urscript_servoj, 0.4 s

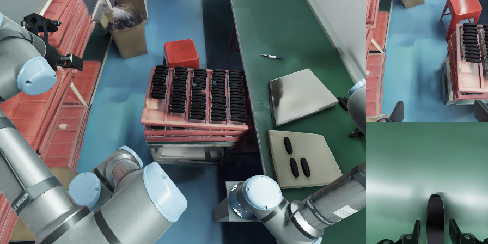R joints -141 -124 -91 -55 90 30, 313 -900 27, 0 0 -100, -99 -15 0, 39. L joints -45 -54 -111 -86 71 41, 373 363 404, 45 -1 -89, -1 -100 1, 88. Camera -130 -41 936, 48 1 -88, 1 -100 -1
servoj([-2.4611, -2.1607, -1.5839, -0.9673, 1.5763, 0.5255]) # right
rq_move(140) # right
servoj([-0.7910, -0.9403, -1.9312, -1.5042, 1.2414, 0.7231]) # left
rq_move(0) # left

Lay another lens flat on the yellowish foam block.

servoj([-2.4599, -2.1729, -1.5931, -0.9493, 1.5763, 0.5277]) # right
rq_move(139) # right
